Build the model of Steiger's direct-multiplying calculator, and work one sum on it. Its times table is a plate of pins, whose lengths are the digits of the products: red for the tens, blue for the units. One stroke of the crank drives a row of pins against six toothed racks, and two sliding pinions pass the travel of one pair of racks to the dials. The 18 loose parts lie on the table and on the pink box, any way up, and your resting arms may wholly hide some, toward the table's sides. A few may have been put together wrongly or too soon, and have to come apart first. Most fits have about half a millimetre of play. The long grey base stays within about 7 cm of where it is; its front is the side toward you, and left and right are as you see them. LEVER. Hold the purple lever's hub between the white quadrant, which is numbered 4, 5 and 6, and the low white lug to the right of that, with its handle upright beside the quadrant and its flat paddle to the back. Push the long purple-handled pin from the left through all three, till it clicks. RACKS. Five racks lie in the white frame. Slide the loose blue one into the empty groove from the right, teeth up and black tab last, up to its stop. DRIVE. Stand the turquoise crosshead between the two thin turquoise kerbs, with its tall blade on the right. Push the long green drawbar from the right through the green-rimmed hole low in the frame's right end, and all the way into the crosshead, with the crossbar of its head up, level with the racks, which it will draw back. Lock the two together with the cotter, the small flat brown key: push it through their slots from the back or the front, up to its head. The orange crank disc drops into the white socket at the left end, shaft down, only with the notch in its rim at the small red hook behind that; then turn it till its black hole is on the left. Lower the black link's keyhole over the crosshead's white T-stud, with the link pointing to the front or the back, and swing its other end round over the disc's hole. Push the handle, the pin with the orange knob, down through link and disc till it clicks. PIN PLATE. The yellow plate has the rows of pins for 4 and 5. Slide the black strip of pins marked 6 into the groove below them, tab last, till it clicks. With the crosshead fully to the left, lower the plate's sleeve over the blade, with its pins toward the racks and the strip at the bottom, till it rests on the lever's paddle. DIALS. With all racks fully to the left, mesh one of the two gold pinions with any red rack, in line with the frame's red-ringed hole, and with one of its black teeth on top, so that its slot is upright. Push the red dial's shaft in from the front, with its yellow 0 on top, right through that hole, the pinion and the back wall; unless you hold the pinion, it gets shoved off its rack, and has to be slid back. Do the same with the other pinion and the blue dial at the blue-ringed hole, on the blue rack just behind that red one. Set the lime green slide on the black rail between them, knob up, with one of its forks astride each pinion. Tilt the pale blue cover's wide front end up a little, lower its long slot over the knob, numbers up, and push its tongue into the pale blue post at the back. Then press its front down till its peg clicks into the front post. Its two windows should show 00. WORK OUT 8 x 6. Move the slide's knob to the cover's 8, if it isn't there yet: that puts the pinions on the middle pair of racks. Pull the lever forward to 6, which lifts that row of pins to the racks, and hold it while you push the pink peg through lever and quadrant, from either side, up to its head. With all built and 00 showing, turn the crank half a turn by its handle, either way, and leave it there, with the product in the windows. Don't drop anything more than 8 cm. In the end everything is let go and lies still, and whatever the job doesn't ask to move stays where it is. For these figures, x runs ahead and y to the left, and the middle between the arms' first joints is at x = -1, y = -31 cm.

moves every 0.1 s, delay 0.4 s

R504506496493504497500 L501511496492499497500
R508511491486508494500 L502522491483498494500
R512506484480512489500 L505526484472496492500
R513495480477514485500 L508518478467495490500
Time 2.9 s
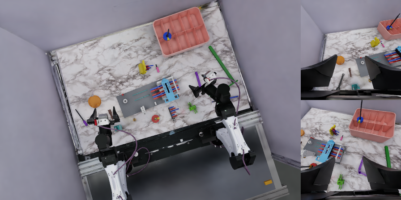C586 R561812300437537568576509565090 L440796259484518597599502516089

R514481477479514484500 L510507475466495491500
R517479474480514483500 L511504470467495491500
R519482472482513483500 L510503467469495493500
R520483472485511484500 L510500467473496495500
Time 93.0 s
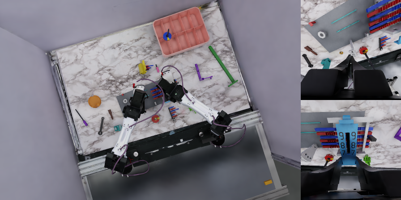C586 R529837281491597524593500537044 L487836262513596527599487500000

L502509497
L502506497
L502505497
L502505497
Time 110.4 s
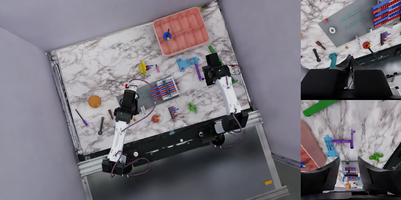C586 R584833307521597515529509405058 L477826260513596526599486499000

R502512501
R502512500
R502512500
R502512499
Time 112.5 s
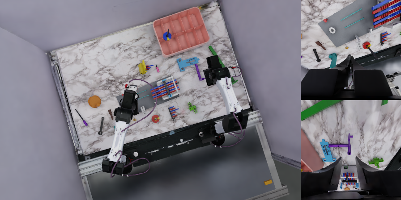C586 R586840307523596515529507405042 L477826260513596526599486499000

R503518504501500500500
R502513503
R502510501500500500500
R502507500
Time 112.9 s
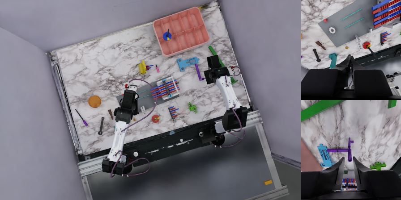C586 R588847309523596513529506405029 L477826260513596526599486499000

R501504500
R500502500
hold
hold
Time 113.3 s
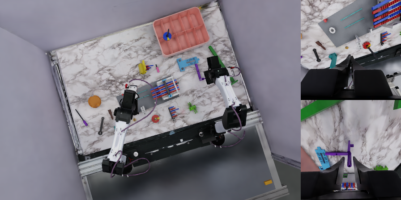C586 R589851309523596513529506405029 L477826260513596526599486499000

hold
hold
hold
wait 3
R500500500500500500472
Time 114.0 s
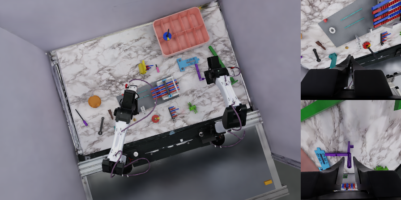C586 R589852309523596513529506404029 L477826260513596526599486499000

R500500500500500500472
R500500500500500500483
hold
hold
hold
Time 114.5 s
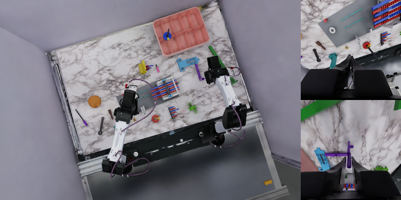C586 R589852309523596513529506404011 L477826260513596526599486499000

R501497496
R502494493
R504489487
R505483482
R506481482
R505480484
R503484490
R502490491
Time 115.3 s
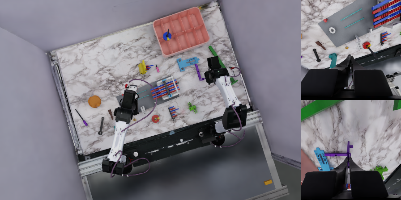C586 R590852308523596513529506404005 L477826260513596526599486499000

R502492493
R501492495
R501492495
R501492496
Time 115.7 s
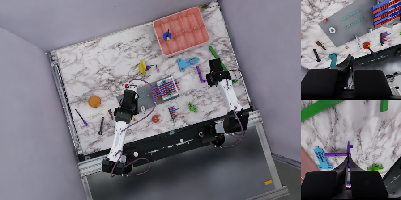C586 R591849305523596514529506405005 L477826260513596526599486499000

R501492497
R501494498
R500497499
hold
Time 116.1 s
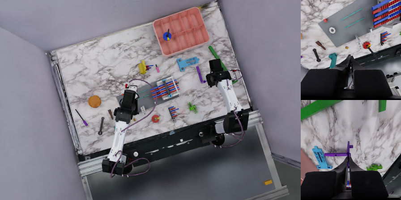C586 R591848304524596513529506405005 L477826260513596526599486499000

hold
hold
hold
R501499495
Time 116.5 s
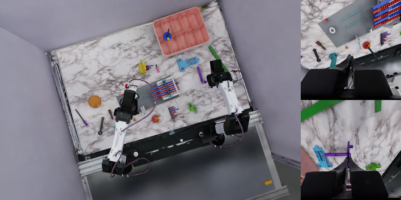C586 R591847303524596513529506404005 L477826260513596526599486499000

R503497489
R507496478
R510495470501500501496
R510499469
R509505471501500502496
R504513482
R501519490
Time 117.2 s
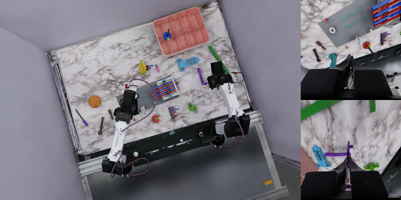C586 R592846300524596514529507405005 L477826260513596526599486499000

R498518498500500502496
R497516501500500502496
R496511503
R496508504
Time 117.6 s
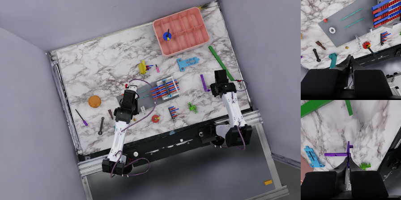C586 R597847289524596513528506404005 L477826260513596526599486499000

R496506504
R496506503
R496506502
R497506502
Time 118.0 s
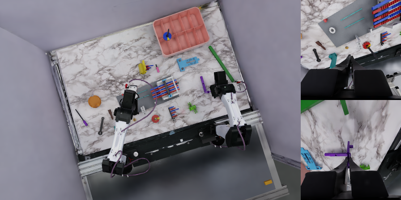C586 R597849288524596513528506404005 L477826260513596526599486499000

R497505501
R498503501
hold
hold
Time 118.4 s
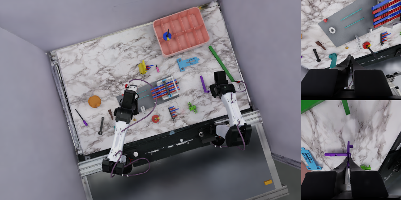C586 R596850289524596513528506404005 L477826260513596526599486499000

hold
hold
hold
R501501499
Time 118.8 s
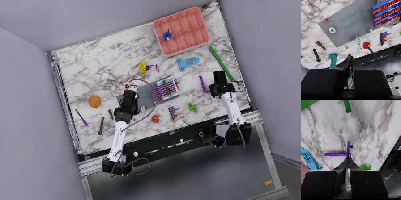C586 R596851289522597513528506404005 L477826260513596526599486499000

R500503499
R500505499
R500505500
R501503502
R500501502
R500501502
R500501502
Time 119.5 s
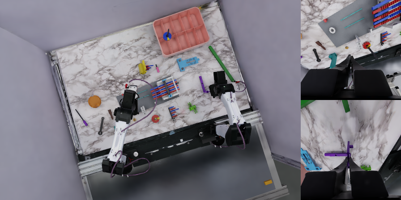C586 R596852289522597512528505404005 L477826260513596526599486499000

R500501502
R500501502
R500501502
R500501502
R500501502
R500501502
R500501502
R500501502
R500501502
R500500501
R500500499
R500500500500500500514
R500500500500500500514
R500499499500500500513
R500496496
R501495494
R501495494
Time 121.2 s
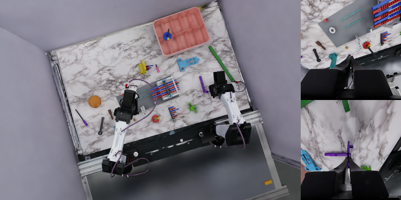C586 R596853289522597513528506404011 L477826260513596526599486499000

R501495495
R500495496
R500495497
R498492498
R497488499
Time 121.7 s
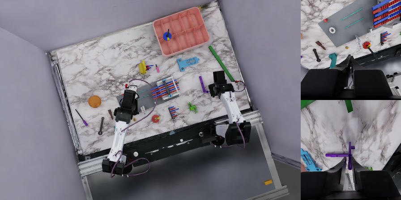C586 R596853290522597514528507404018 L477826260513596526599486499000

R495479500
R493471501
R492470502
R492475499
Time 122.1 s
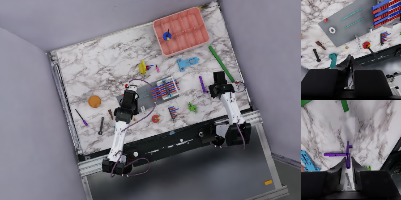C586 R596852288523597511528505404018 L477826260513596526599486499000

R495485498
R496493498
R497496501
R497496503
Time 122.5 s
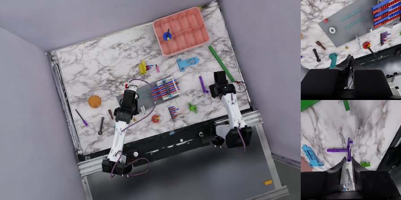C586 R594844288522597514527507404018 L477826260513596526599486499000

R497496505
R497496505
R498496505
R499498504
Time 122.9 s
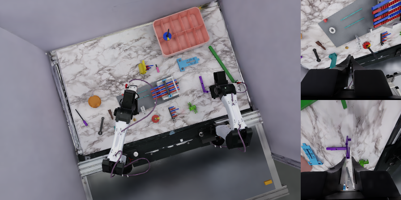C586 R594844287522597511527505404018 L477826260513596526599486499000

hold
hold
hold
hold
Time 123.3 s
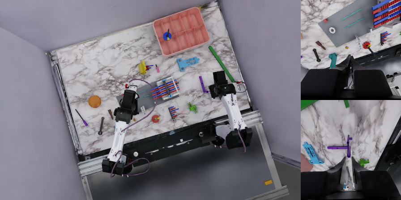C586 R593842288522597513528507404018 L477826260513596526599486499000

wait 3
R499500499497493499500
R497499498494486500500
R494497501489474500526
R491496502485465501526
R487495505482455503535
R484495506479449505518
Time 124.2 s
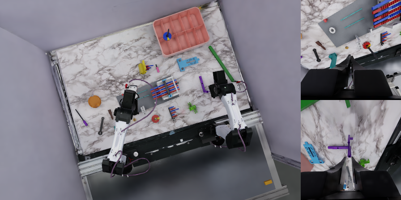C586 R593842288522597513529506405018 L477826260513596526599486499000

R484496507478445507512
R484497509478444508500
R485500509479444510500
R486501509480445511500
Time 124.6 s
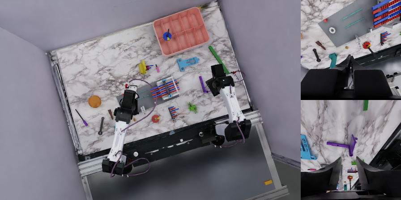C586 R591841293520598507560493420060 L477826260513596526599486499000

R487503509481449512500
R487505509482453512500
R488506507484458512500
R489507506486462511500
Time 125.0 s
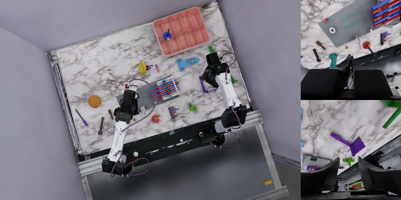C586 R587841300516599498588485455060 L477826260513596526599486499000

R489507505488467511500
R490508506490471511500
R491512504492478509500
R492516501494484508500
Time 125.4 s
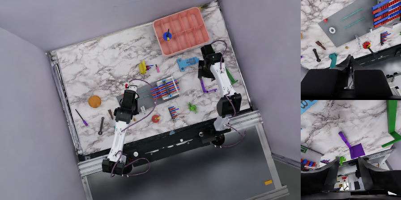C586 R584843306512599490599488498060 L477826260513596526599486499000

R494515495494491506500
R495513492495495505500
R495510493496497505500
R495509492496498505500
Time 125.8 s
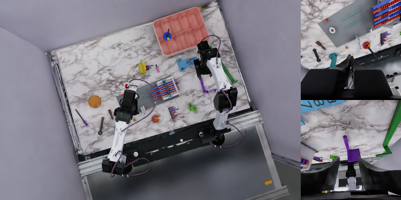C586 R582846310510598486597494523060 L477826260513596526599486499000

R495508493497498505500
R495507493497499505500
R495507492497499505500
R495506493497499505500
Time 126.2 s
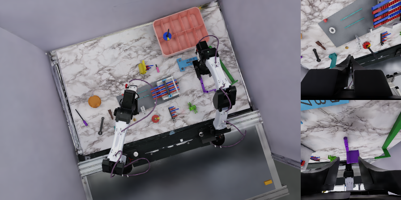C586 R582848310510598484596495528060 L477826260513596526599486499000

R496504494497499504500
R497501497499499503500
hold
hold
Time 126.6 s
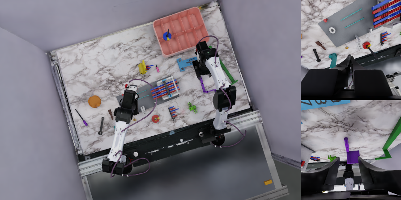C586 R582850309508598482596497528060 L477826260513596526599486499000

hold
R501498501
R501498501
R501498501
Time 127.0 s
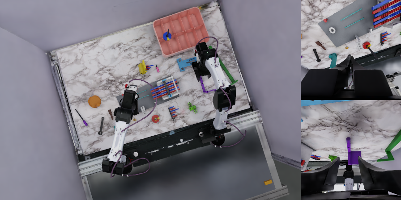C586 R581851308506598481596500529060 L477826260513596526599486499000

R501498501
R501498501
R501498501
R501498501
R501503502501501500487
R501507504502501501487
R501515502503501501480
R502522500502501501489
R502525496501501501492
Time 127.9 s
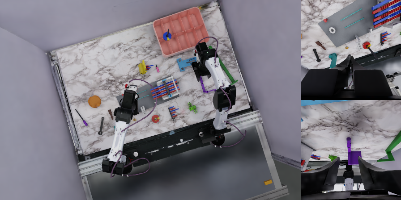C586 R581851308506598481596500529059 L477826260513596526599486499000

R502523498
R501521498
R501518498501501501500
R501513499
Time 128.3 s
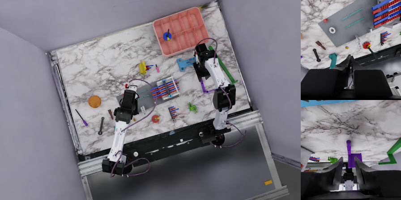C586 R581856307506598480596500529037 L477826260513596526599486499000

R501509499
R501507498
R500504499
hold
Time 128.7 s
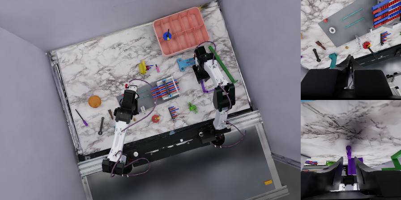C586 R581862305506598480596500529037 L477826260513596526599486499000

hold
hold
hold
hold
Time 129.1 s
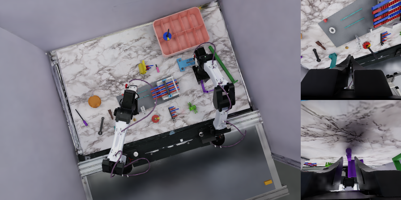C586 R581864304506598480596500529037 L477826260513596526599486499000

hold
hold
R501499499499500500463
R501498500499500500463
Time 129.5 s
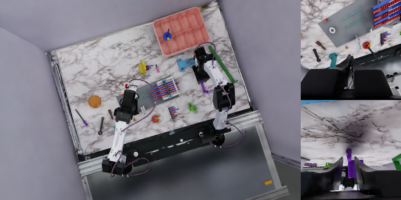C586 R581864305505598481596500529037 L477826260513596526599486499000

R500498500500500500476
R500498500500500500487
R500498500500500500487
R500498500500500500487
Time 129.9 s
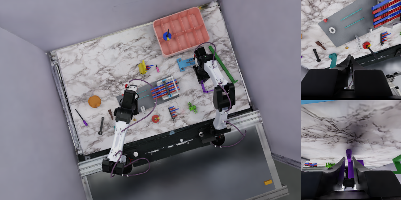C586 R581864305505598481596501529019 L477826260513596526599486499000

R500493500
R500487500
R500477499
R500469499
R500470500
R500474499
R500484497
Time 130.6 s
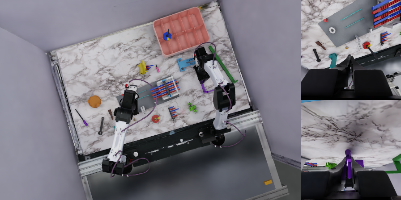C586 R581863304505598481596501529014 L477826260513596526599486499000

R500491497
R500495498
R500496500
R500497501
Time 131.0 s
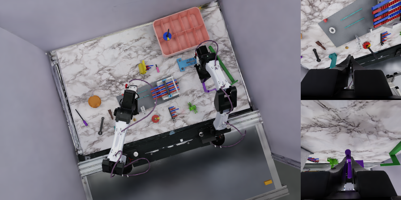C586 R581855305504598483596501529014 L477826260513596526599486499000

R500497501
R500498501
hold
hold
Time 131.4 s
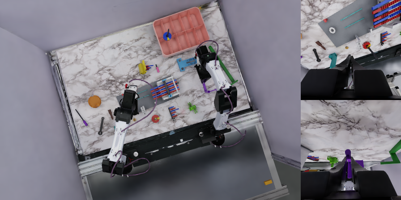C586 R582854304505598481596501529014 L477826260513596526599486499000

hold
hold
hold
L494501504502499500500
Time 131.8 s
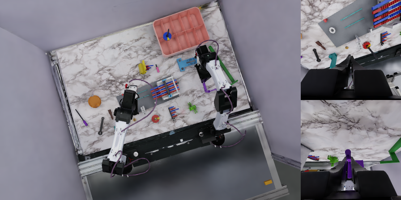C586 R581853304505598481596501529014 L477826260513596526599486499000

L487502508504499499500
L471505511508495499529
L458507513511493499529
L442508510515490500540
L433507509518489501533
L427510503519488503527
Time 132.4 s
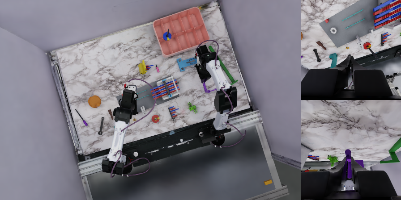C586 R581853304505598481596501529014 L474827261512595527599487502004

L425511498520488505511
L426513491519488507500
L427513485519488509500
L432512480518488511500
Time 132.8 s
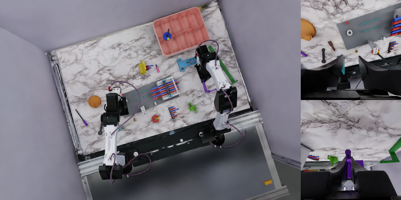C586 R581853304505598481596501529014 L456831260507593537598487515053

L436512476517488512500
L444512473515489513500
L449511472513489513500
L457510473511491513500
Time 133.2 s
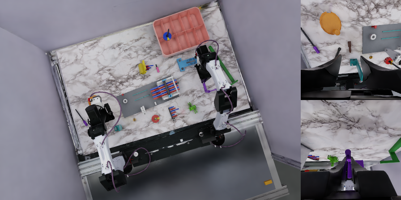C586 R581853304505598481596501529014 L432837251493587548594489533059

L462509474510492513500
L468508477508493512500
L472507480507493512500
L476507490506496510500
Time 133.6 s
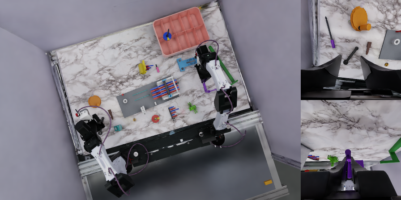C586 R581853304505598481596501529014 L414844236473580553586494551059

L479509498505497508500
L486509506504500505500
L492511509502502502500
L496508508502502501500
